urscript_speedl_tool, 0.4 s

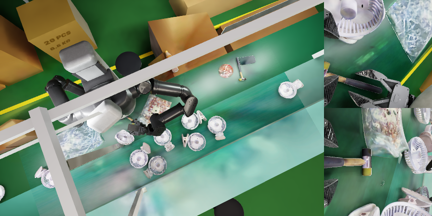R -324 1417 113, 72 51 -47, -55 0 -84, 52. L -249 1289 17, -66 74 12, 18 0 98, 60. Camera 1441, 0 99 13, 100 0 0

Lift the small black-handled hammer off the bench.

speedl(in_tool([-0.009, 0.002, 0.024, 0.00, 0.02, 0.00]), a=5) # right
rq_move(227) # right
speedl(in_tool([0.000, 0.000, 0.000, 0.00, 0.00, 0.00]), a=5) # left
rq_move(89) # left
